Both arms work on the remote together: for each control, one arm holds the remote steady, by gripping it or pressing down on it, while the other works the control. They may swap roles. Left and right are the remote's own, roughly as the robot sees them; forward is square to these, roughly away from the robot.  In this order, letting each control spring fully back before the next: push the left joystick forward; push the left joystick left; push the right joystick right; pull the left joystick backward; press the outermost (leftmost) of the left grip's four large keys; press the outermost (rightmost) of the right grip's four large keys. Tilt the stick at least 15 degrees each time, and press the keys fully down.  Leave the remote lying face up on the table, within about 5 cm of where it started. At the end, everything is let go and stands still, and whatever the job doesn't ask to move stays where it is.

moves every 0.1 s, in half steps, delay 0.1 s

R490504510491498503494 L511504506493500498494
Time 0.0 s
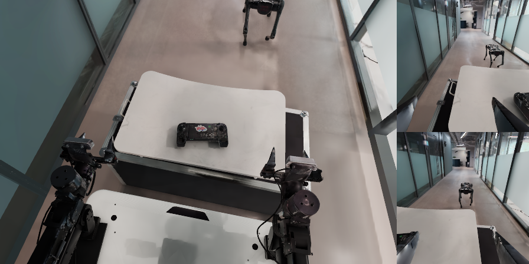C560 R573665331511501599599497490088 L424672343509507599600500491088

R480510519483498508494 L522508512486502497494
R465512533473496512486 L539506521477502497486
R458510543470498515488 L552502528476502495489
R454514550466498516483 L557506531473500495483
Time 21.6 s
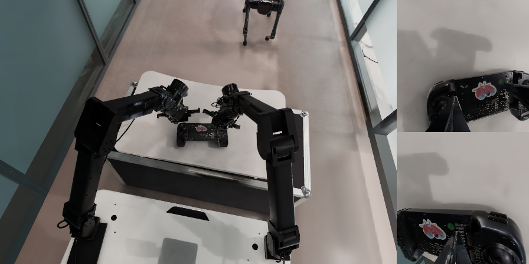C560 R519721381458590509588543481000 L491711385530591527595470495000

R499520487 L482522495494496506500
R499520487 L486522494494496506500
R499520487 L489522491496498504500
R499520487 L490522484
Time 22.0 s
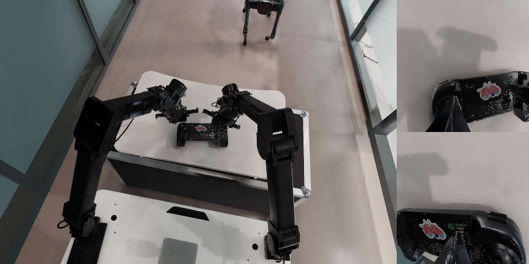C560 R519721381458590509588543481000 L490712385529592526596471497000

R499520487 L492516483
R499520487 L496506490
R499520487 L499502490
R499520487 L498504483
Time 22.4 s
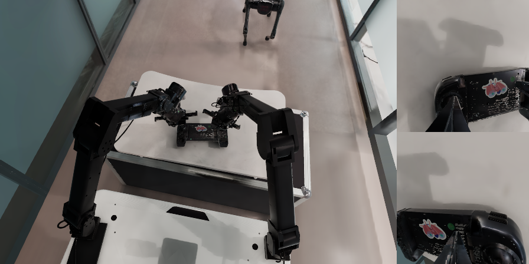C560 R519721381458590509588543481000 L489714383528593525596472498000

R499520487 L498504486
R499520487 L498506486
R499520487 L496506487
R499520487 L496506490
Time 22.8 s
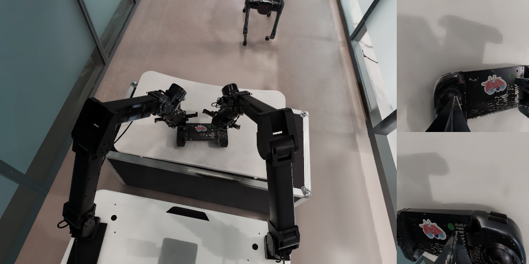C560 R519721381458590509588543481000 L489713381528592526596472498000

R499520487 L496506493
R499520487 L497506494
R499520487 L497506494
R499520487 L497506494
R499520487 L497506494
R499520487 L496504496
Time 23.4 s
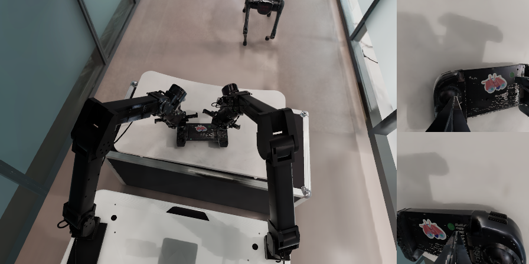C560 R519721381458590509588543481000 L489714380528593526596472498000

R499520487 L496504496
R499520487 L497502497
R499520487
R499520487
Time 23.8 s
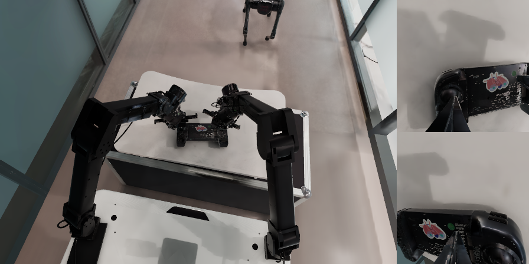C560 R519721381458590509588543481000 L489714380527593525596473498000

R499520487
R499520487
R499520487 L500498503
R499520487 L500496506
R499520487 L500490511
R499520487 L501484518
R499520487 L500484517
R499520487 L498488513
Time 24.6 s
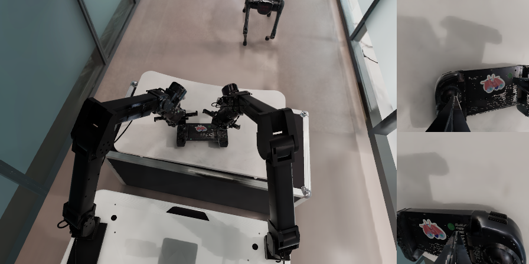C560 R519721381458590509588543481000 L489711381527593525596473499000

R499520487 L498492504
R499520487 L499494501
R499520487 L499496493
R499520487 L499494487
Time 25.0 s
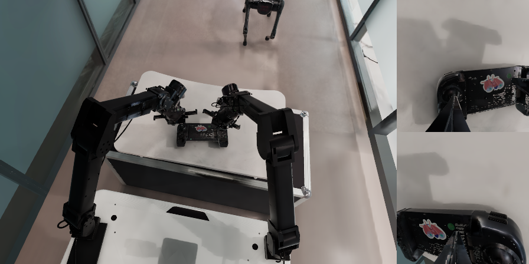C560 R519721381458590509588543481000 L488711381526593524596474499000

R499520487 L499492484
R499520487 L500490483
R499520487 L499494482
R499520487 L499498482
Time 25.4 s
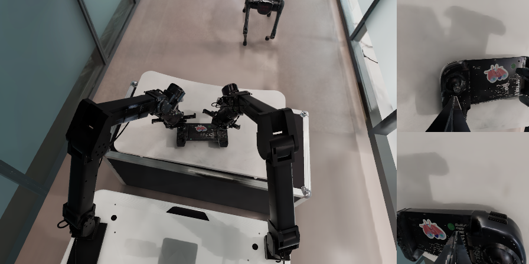C560 R519721381458590509588543481000 L487711377526594523597474498000

R499520487 L502498493
R499520487 L502500496
R499520487 L502500496
R499520487 L502502493
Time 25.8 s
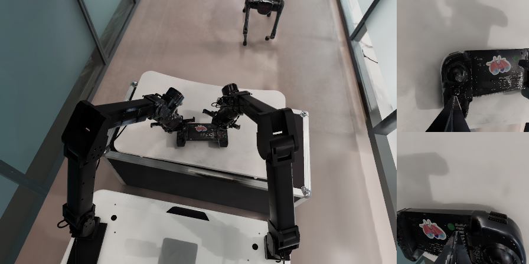C560 R519721381458590509588543481000 L486712373526594523596473498000

R499520487 L504498502
R499520487 L504500504
R499520487 L503504503
R499520487 L500506500
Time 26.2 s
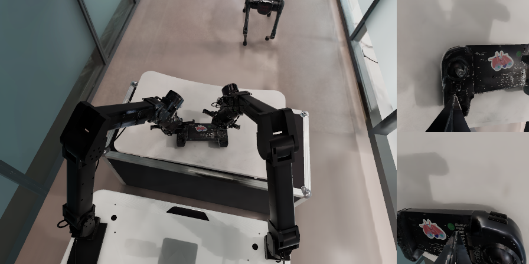C560 R519721381458590509588543481000 L486713371526594523596473498000

R499520487 L501502504
R499520487 L503500509
R499520487 L504498510
R499520487 L503498509
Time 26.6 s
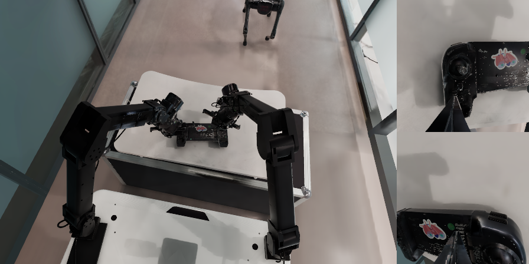C560 R519721381458590509588543481000 L486714370527594523596473498000

R499520487 L503496509
R499518487 L503496509
R499518487 L503496506
R499518487 L503496506
R499518487 L503498506
R499518487 L501498504
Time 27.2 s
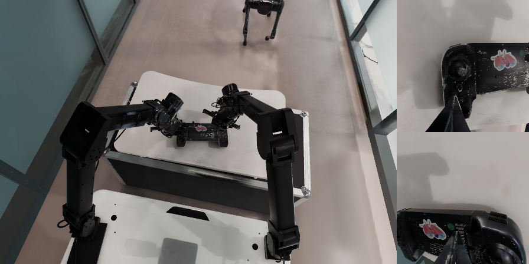C560 R518721381458590509588543481000 L486714371527593524596473498000

R499518487
R499518487
R499518487
R499518487
R499518487
R499518487 L500500500
R499518487 L500502500
R499518487 L499508499
R499518487 L497512497497500503500
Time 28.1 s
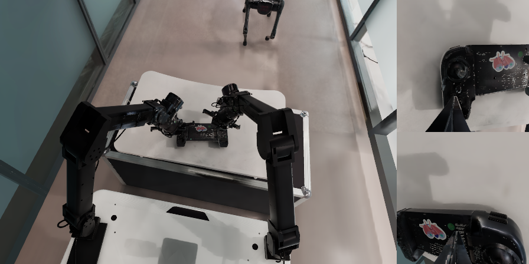C560 R518721381458590509588543481000 L486714371527593525596472498000

R499518487 L497514497
R499518487 L497518497
R499518487 L496520493494500503500
R499518487 L496520493494500503500
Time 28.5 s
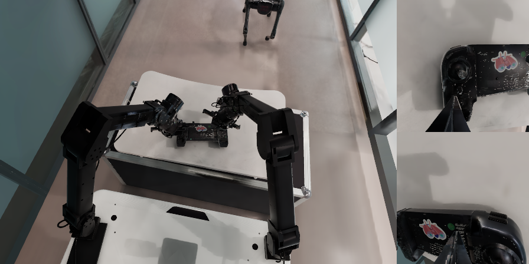C560 R518721381458590509588543481000 L486715371527593525596473498000

R499518487 L495518489494500503500
R499518487 L490518487494500506500
R499518487 L492518488494500506500
R499518487 L492516488494500503500
R499518487 L492516488494500503500
R499518487 L495516489496500504500
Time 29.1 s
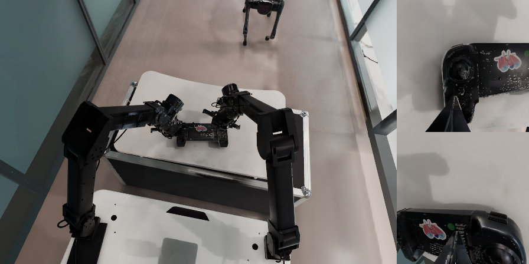C560 R518721381458590509588543481000 L486716371526593524596473498000

R499518487 L493516490496500504500
R499518487 L493516490493500504500
R499518487 L493514490494500503500
R499518487 L493514490496500504500
R499518487 L495512491
R499518487 L495512491
R499518487 L495512491
R499518487 L493512490
R499518487 L495512491
R499518487 L495512491
R499518487 L495512491
R499518487 L495512491
R497506491 L497500494
R496496493 L503488500
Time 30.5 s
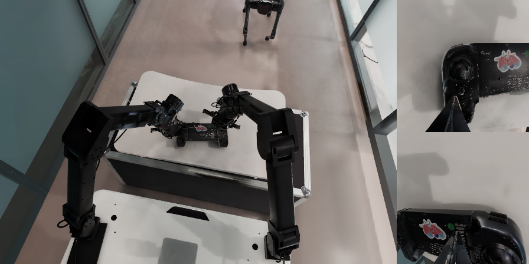C560 R518721381458590509588543481000 L486716371526593524596473498000

R494478494 L506472506
R494460497 L512456516
R491464503 L512454516
R491476503 L508462512
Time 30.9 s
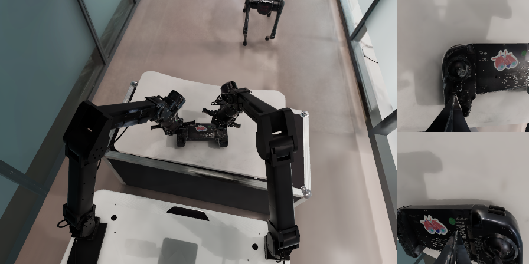C560 R519718380461592506590539480000 L486713371524595521597476499000

R493486501 L511470512503502497500
R493486501 L521470519507504493500
R491486503 L532476525510506490500
R491488503 L539482529510508490500
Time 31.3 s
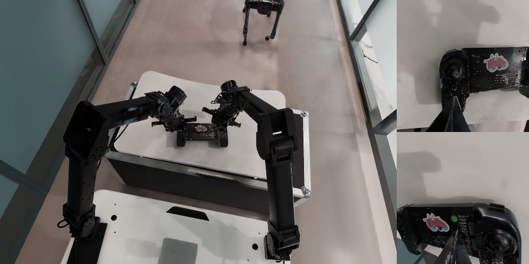C560 R519717380461592505590539480000 L487709373524595522597475499000

R493492501 L546486531512508489500
R497496500 L549486531513508488500
L549490531513510488500
L549492531513510488500
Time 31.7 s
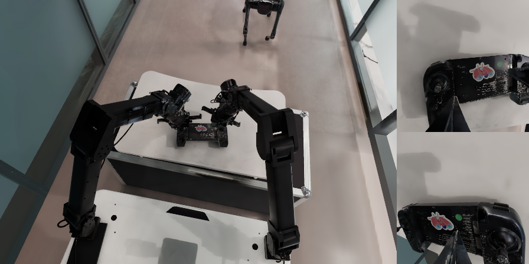C560 R518716381460591506589540480000 L494709377529592525596472494000

R503498497 L542500526512508489500
R507496493501498499500 L538506522512508489500
R514492486504496496500 L528510518510506490500
R522492482507496493500 L522512515509504492500
